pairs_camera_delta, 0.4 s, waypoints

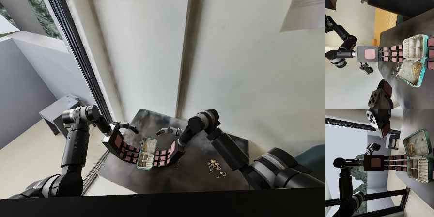R -37 182 812, -39 -29 87, -58 82 1, 117, tips -38 84 167, 76 207 223, 74 232 196, 69 254 167. L -148 178 829, 54 -22 81, -34 -94 -3, 117, tips -34 -91 164, 61 -216 209, 58 -238 180, 53 -260 151. Base. Camera 924, 1 -69 -73

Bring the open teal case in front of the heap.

R: position x=+14 y=+7 z=-6 rotation rx=+0.0 ry=-0.7 rz=-1.5 thumb thumb_x=+0 thumb_y=+0 thumb_z=+0 index index_x=+1 index_y=+0 index_z=+0 middle middle_x=+1 middle_y=+0 middle_z=+0 ring ring_x=+0 ring_y=+0 ring_z=+0 | L: position x=+16 y=+9 z=-8 rotation rx=+0.0 ry=-1.1 rz=-1.3 grip=+1 thumb thumb_x=+0 thumb_y=+0 thumb_z=+0 index index_x=+1 index_y=+0 index_z=+0 middle middle_x=+1 middle_y=+0 middle_z=+0 ring ring_x=+1 ring_y=+0 ring_z=+0
